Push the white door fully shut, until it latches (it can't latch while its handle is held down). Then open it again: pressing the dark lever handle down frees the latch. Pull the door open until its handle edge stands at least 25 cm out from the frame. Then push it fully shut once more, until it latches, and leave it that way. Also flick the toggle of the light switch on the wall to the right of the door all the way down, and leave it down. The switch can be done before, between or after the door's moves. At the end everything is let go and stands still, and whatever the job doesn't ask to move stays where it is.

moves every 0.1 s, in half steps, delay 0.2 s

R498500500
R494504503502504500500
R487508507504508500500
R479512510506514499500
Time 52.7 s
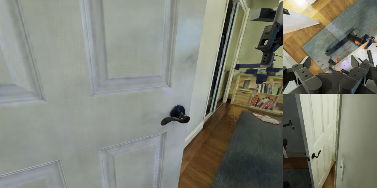C517 R597505334499600496599501513085

R469518515508518499500
R459526516510524501500
R448532519512530501500
R438536520514534503500
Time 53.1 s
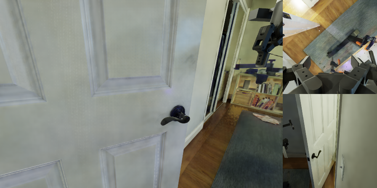C517 R594506336499600500600501507085

R429540519517540504500
R419544516519544506500
R413548510519548510500
R404550505519550514500
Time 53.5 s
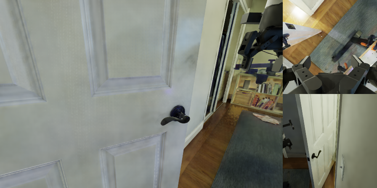C517 R587509338498600507600503492085

R399552498520552516500
R395552492520554520500
R392552484518556524500
R389552475517556527500
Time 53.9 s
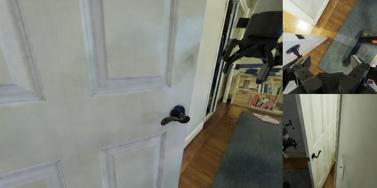C517 R575514339494598516595510472085

R390552466515556531500
R391550458513556533500
R395550450509556535500
R400548443508554537500
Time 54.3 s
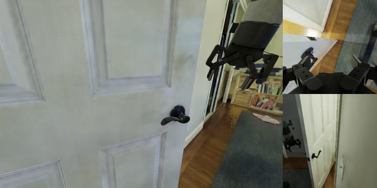C517 R561520337487596526584524452085

R406546439506552538500
R411544436502548538500
R419540433500546538500
R427538433497542536500
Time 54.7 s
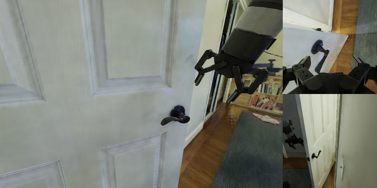C517 R549525331479592533566538436085

R437534434497538534500
R446530437497534532500
R456528444497530528500
R465524451496524524500
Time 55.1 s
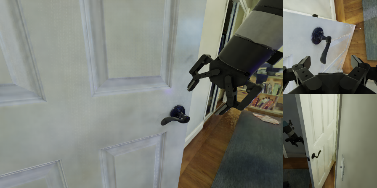C517 R539528323471588537548547426085

R474520458496520518500
R483518469495514513500
R490514479497508508500
R497512488498504504500
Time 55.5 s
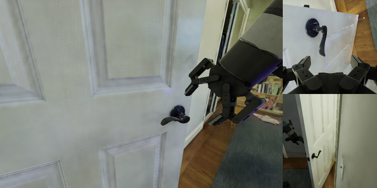C517 R535530317465585539535550421085

R499510492
R502508496
R504508496
R504508498
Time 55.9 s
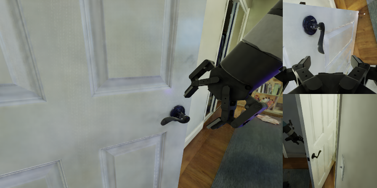C517 R534530316464585539532551420085

R504506498
R502504500
hold
hold
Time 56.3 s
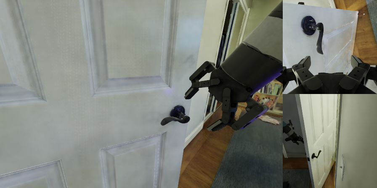C517 R534531316464585539532550420085

hold
hold
R493502511500500500470
R488506519500500500470
R481510528500500500470
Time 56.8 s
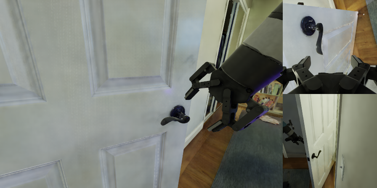C517 R534532316465585539533550420085

R475512535
R471512537500500500482
R470512539
R472512539
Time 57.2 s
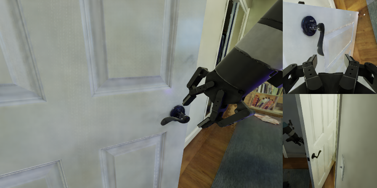C517 R532533319465585539533550420055

R473514537500500502492
R473518537500500502492
R473520537500500502492
R473522537
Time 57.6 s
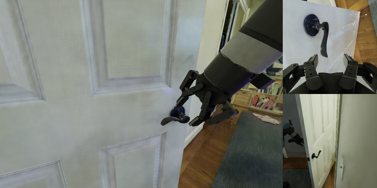C517 R530536323465585539533550420055

R473524537
R477520532
R479524528500500502495
R478526526500500502495
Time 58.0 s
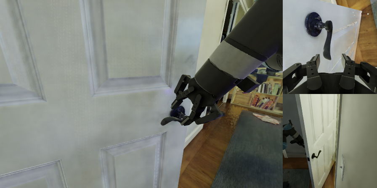C517 R527539327465585539533550420047

R480528524500500502495
R480528522500500500490
R480530520500500500494
R484526518500500500487
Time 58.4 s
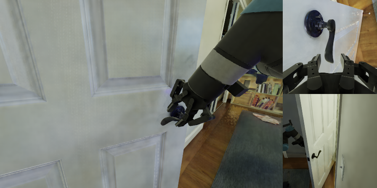C517 R525542330465585539533550420042

R485522515500500502487
R489514513500500502486
R491508509500500502486
R493504507500500502488
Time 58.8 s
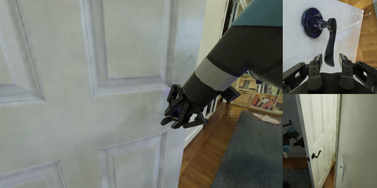C517 R523546332465585539533550420031

R494500505500500502490
R494498505500500500485
R494498505500500500487
R494498505500500500479
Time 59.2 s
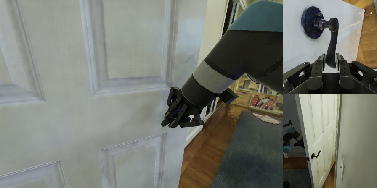C517 R523547332465585539533550420021

R496496504500500500479
R495496507498500502479
R493496511498498502490
R490496519
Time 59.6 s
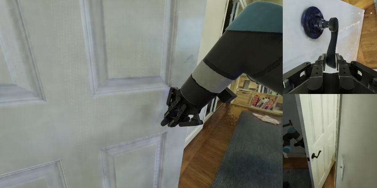C517 R523547333465585539533550420021

R487496529498494502490
R483496536500492502490
R480496540500492502490
R480496544500492502490
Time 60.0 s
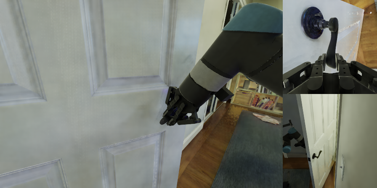C517 R522546336464585538534550420021

R478496544498492504490
R478496544498492504490
R481496536498492504490
R481496536498492502490
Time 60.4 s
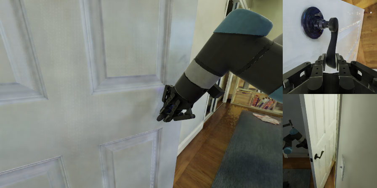C517 R520546341463585537536550421021

R481496536500492502490
R480496538500492502490
R478498540500492502490
R478498542500492500490
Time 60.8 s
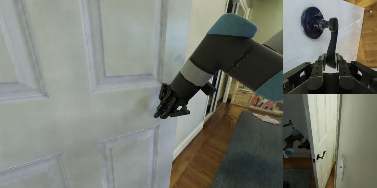C517 R518546346461585536538550422021

R476498542500492500490
R476498542500490500490
R479498534500492500490
R479498534498492502490
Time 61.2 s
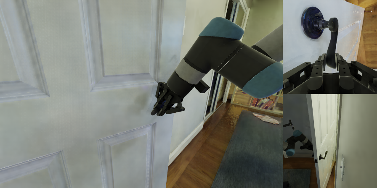C517 R515546351460585535541550424021

R479498534498492502490
R477498536498492502490
R476498539500492500490
R476498541500492500490
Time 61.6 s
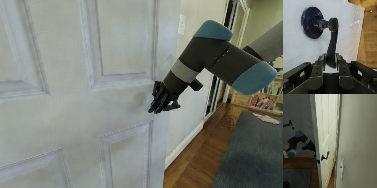C517 R513546355458585533543550425021

R474498541500492500490
R474498541500492500490
R479498534500492500490
R477498532500492500490
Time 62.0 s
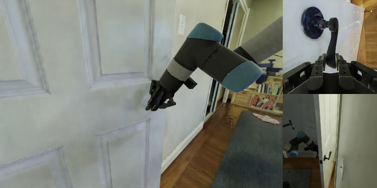C517 R510546360458585532545550426021

R477498532498492500490
R475498535498492500490
R473498537498492500490
R472498539500492502490
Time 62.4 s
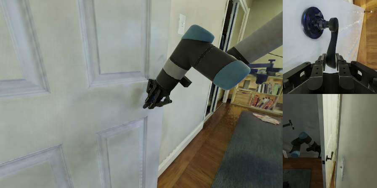C517 R508546365457585530548550428021

R472500539500492502490
R472500539500490502490
R477500532500492500490
R477500530498492500490
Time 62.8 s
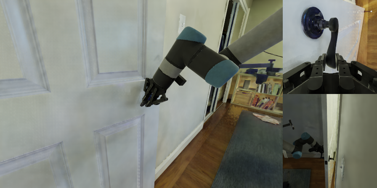C517 R505546370455585529550550429021

R475498533498492500490
R473498533498492500490
R471498537500492500490
R469500537500492500490
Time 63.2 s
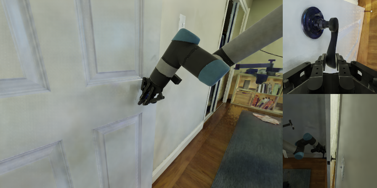C517 R502546374454585527552550431021

R469500537500492500490
R471500535500492500490
R475500531500492500490
R476500526500492500490
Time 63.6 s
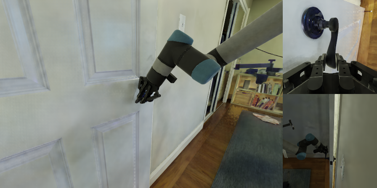C517 R499546379454585526554550433021

R478500524498494500490
R478500522498494500490
R480500522
R480500520500494500490
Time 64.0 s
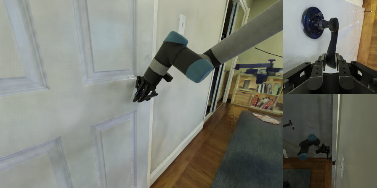C517 R496546382453585525556550434021

R482500518
R483500516
R485500513
R487500511498496500490
